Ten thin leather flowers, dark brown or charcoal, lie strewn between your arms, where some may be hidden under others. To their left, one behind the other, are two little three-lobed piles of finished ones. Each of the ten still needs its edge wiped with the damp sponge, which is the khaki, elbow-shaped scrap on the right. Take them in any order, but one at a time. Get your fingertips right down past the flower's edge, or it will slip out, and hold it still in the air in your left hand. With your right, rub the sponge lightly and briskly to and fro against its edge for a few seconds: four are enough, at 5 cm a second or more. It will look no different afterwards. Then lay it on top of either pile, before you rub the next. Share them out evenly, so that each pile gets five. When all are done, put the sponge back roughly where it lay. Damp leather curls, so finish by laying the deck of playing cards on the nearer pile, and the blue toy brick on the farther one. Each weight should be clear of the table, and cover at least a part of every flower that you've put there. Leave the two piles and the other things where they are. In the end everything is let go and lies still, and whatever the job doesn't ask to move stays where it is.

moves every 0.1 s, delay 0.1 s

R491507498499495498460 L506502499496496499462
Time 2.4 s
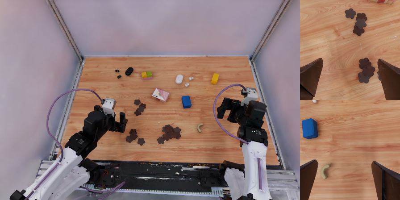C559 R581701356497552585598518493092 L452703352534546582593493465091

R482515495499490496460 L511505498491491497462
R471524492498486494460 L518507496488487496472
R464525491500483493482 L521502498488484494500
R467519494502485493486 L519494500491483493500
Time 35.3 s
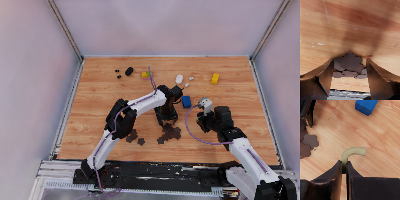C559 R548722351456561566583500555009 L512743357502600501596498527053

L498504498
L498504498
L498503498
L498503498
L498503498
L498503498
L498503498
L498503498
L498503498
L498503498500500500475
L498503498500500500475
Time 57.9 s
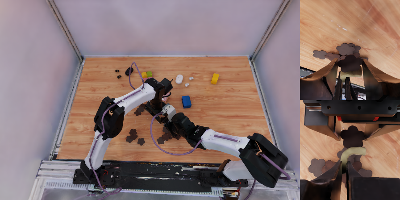C559 R510728348448561559575500566009 L504731360503600498574499567040

R486498487501493500491
R497498499500498500491
R511498514500505500491
R509498512500504501491
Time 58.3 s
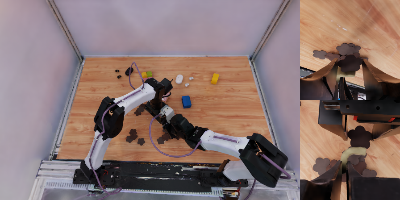C559 R507728346446561557572499569009 L504731360503600498574499567040

R501498503500500501491
R490498491501495501491
R484498485500492500491
R496498497500498500491
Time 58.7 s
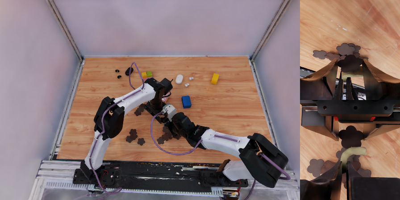C559 R508728347446561558573499568009 L504731360503600498574499567040

R510498513501504500491
R508498511501504501491
R501498503501500501491
R490498492500495501491
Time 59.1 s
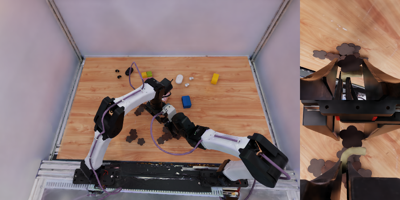C559 R510729349448561559575499566009 L504731360503600498574499567040

R485498486500493501491
R496498498501498501491
R510498512501504500491
R508498511501503501491
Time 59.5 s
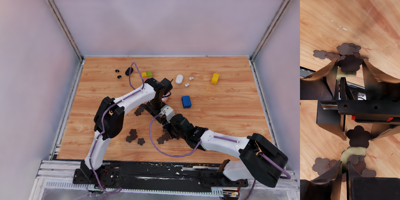C559 R508729346446561557572499569009 L504731359503600498574499567040

R501498503500500501491
R490498492500495501491
R485498486500493501491
R496498498501498501491
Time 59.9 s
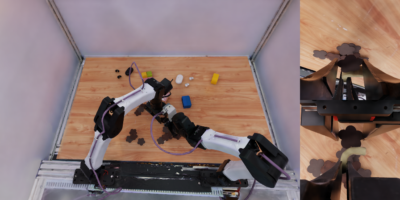C559 R509729348447561559574499567009 L504731359503600498574500567040

R510498512501504501491
R508498511500503501491
R500498503500500501491
R489498491501495501491
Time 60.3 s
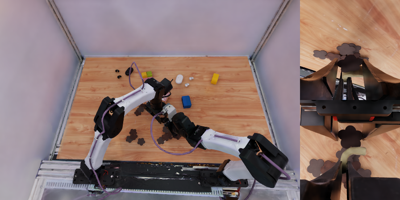C559 R510729349448561559575499566009 L504731359503600498574500567040

R484498485501492500491
R496498498501498500491
R511498513501504501491
R509498512500504501491
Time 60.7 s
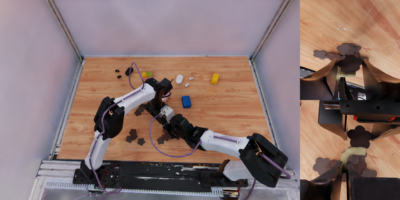C559 R507728346446561557572499569009 L504731359503600498574500567040

R501498503500500501491
R489498491500495501491
R484498485501492500491
R496498498501498500491
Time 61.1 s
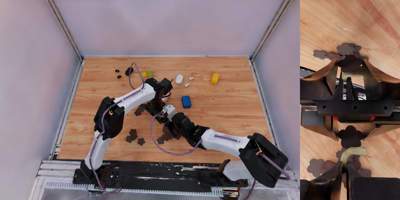C559 R509729348447561558574499567009 L504731359503600498574500567040

R510498513501504500491
R509498511500504501491
R501498503500500501491
R490498492500495501491
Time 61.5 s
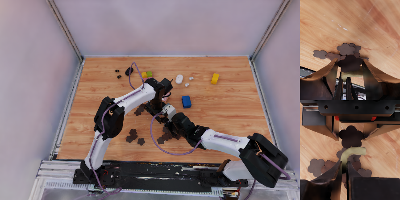C559 R510729349448561559575499566009 L504731359503600498574500567040

R485498486501493500491
R493498494501496500491
R502498503500500500491
R509498512500504501491
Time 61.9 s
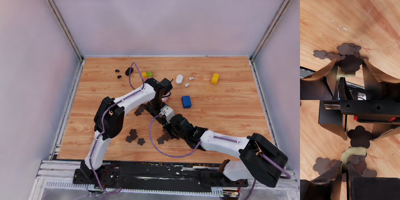C559 R507728346445561557572499569009 L504731359503600498574500567040

R511498513500504501491
R510498512500504501491
R503498505501501500491
R497498499501498500491
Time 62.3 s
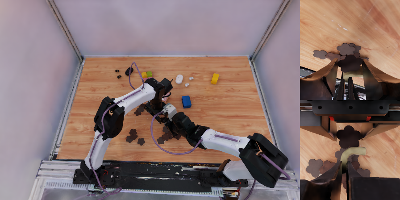C559 R510729349449561560575499566009 L504731359503600498574500567040

R494498495500497501491
R493498495500496501491
R493498494500496501491
R493498495501496500491
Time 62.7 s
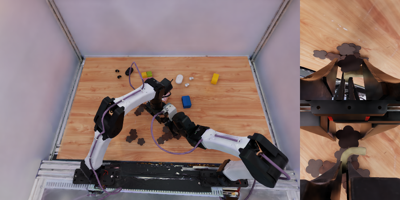C559 R510729349448561559575499566009 L504731359503600498574500567040

R495498496
R496498497
R497498499
R497498499
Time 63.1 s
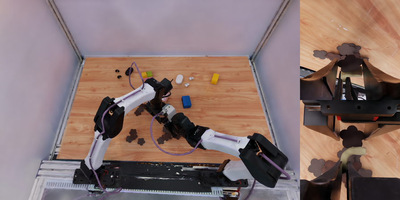C559 R509729348447561559574499567009 L504731359503600498574500567040

R497498499
R497498499
R498498500
R499498500
R499498501
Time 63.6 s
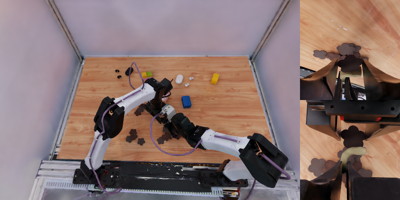C559 R509728348447561559573498568009 L504731359503600498574500567040

R499498501
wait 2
L501500499501501500490
L502500498
L502500498
L502500498
L502501498
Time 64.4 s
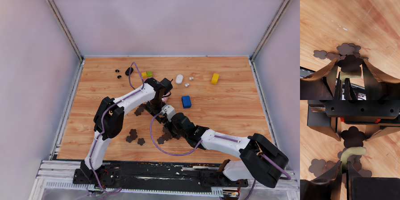C559 R509728348447561559573498568009 L503731360502600499574499567040

L502501497
L502501497
L502501498
L502501497
L501501497
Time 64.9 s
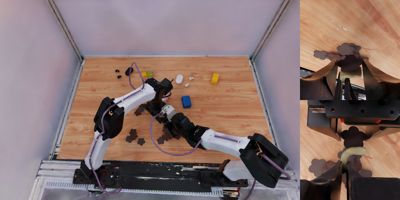C559 R509728348447561559573498568009 L503731359502600499574499567040

L501501497
L501501498
L502500498
L501500498
L501500499
hold
hold
hold
L502500499
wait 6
R499500500 L502500499
R498500499 L502500498
R494500494500498501491 L502500498
R490500489500496501491 L502500498
R499500499500500501491 L502500498
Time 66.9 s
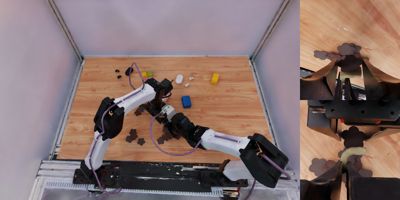C559 R509728347447561558573498568009 L503731359502600499574499567040

R509500510500505501491 L502500498
R505499506499503501491 L502500499
R498500499499499501491 L502500499
R490499490500496501491 L499500497
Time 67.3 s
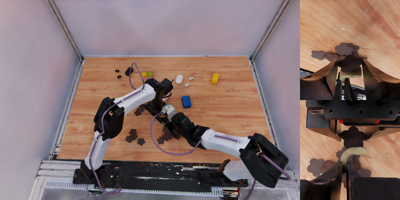C559 R509728348448561559574498567009 L504731360503600500574498567040

R486500486500494501491 L498500496
R497500497500499501491 L499500496
R508499509500504501491
R505499507499503502491 L502500500
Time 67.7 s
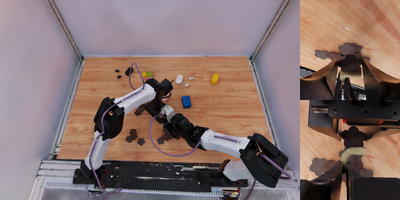C559 R508728347447562558573498568009 L503731359501600498574500567040

R498499499499499502491 L503500501
R490499491500496501491
R486499486500494501491 L499500497
R497499498500499501491 L499500497
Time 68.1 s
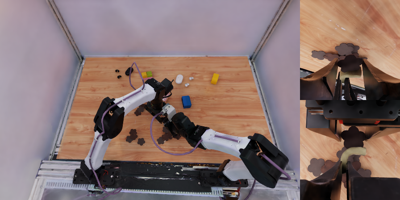C559 R509728348447562559573498568009 L504731359502600500574499567040

R508499510500504501491
R505499507500503501491 L502500501
R498499499500500501491 L503500501
R490499491500496501491
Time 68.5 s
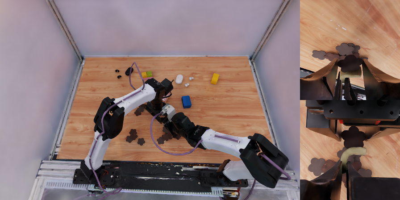C559 R509728348447562558573499568009 L504731360503600500574498567040

R487499487500495501491
R497499498500499501491
R508499510500504501491
R505499507500503502491 L502500501
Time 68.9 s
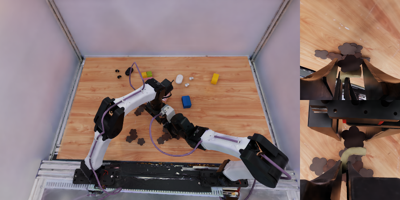C559 R509728347447562558573498569009 L503731359501600499574500567040

R498499500500500502491 L502500502
R490499492500496501491
R486499487500494501491 L499500498
R496499498500499501491 L499500498
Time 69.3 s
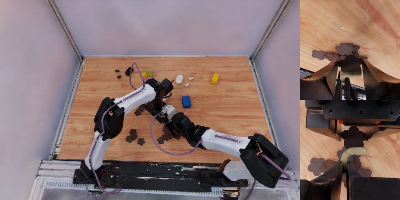C559 R509728348447562558573499568009 L504731359502600500574498567040

R507499510500504501491
R504499507500503501491
R498499500500500501491 L502500502
R490499492501496501492
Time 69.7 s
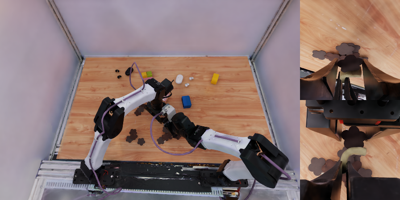C559 R509728348447562558573499568009 L504731359503600500574498567040

R487499488501495501492
R497499498501499501492
R508499510500504501492
R505499507500503502492 L501500502
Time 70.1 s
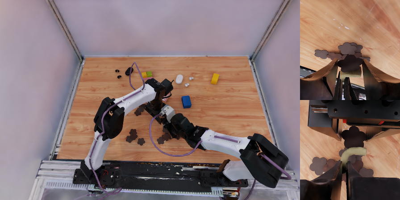C559 R509728347447562558573498569009 L503731358501600498574500567040

R498499500500500502492 L502500502
R490499492501496501492
R486499487501494501492
R497499499501499501492
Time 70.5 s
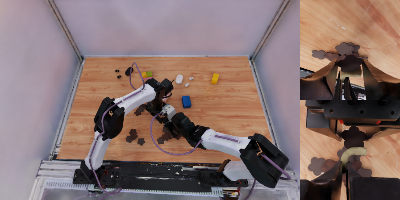C559 R509728347447562558573499568008 L504731359503600499574499567040

R508499511500504501492
R505499508500503502492 L501500502
R498498500500500502492 L502500503
R490499492501496501492
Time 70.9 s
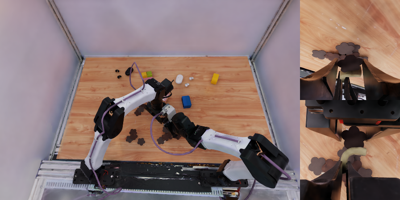C559 R509728347447562558573499568008 L504731359503600499574498567040

R486499488501495501492
R497499499501499501492
R508498511501505501492
R505498508501503502492 L502500503
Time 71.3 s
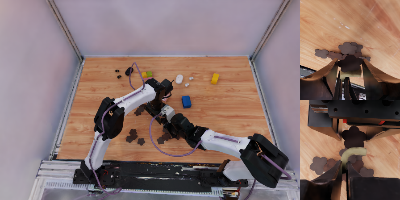C559 R509728346447562558573498569009 L503731358502600498574500567040

R498498501501500502492 L502500503
R491498493501496501492
R486498488501494501492
R493498495501498501492
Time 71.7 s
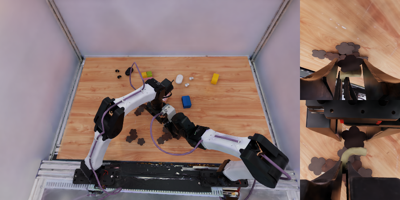C559 R509728347447562558573498568008 L504731359503600499574499567040

R499498502501501502492
R505498508500503502492 L501500503
R507498511501504502492 L502500503
R507498511501504502492 L502500503
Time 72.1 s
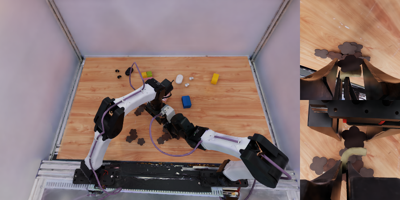C559 R509728347447562558573498569009 L504731359502600498574500567040

R503498506501502501492
R498498501501500501492 L498500499
R496498498 L497500498
R494499496501498501492 L497500498
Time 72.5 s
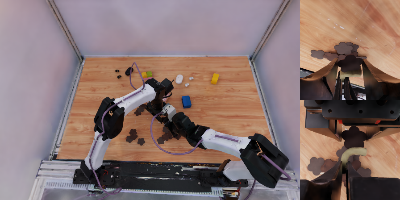C559 R510728348447562558574499568008 L505731360504600500574497567040

R495498497 L497500498
R495499498 L497500498
R496498498 L498500499
R496498499
R497498499
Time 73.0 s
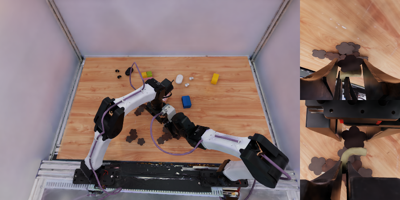C559 R509728347447562557573499568009 L504731359503600499574499567040

R497498500
R497498500
R498498501
R498498501
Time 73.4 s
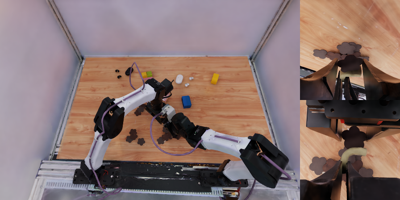C559 R509728347447562557573499569009 L504731359502600498574499567040

R509497502501502501492 L488500504501503501490
R520495503501504501492 L476501505502506501490
R532493505501505501492 L462501500503508502490
R542493505501506500492 L449503495504509504490
R549501502499506497492 L444503495506509505490
R551514493495504494492 L444502504510507504490
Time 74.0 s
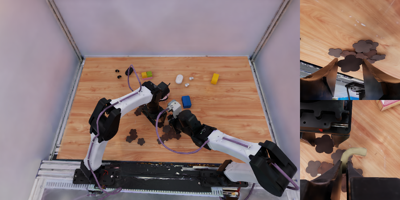C559 R514720352447554565577500564009 L497731351502600493580503560040

R551523487492502492492 L444504507512506503490
R552526484490501491492 L443506506513506504490
R540528482489499492492 L455507511513505505490
R538528481488499492492 L456508512513505505490
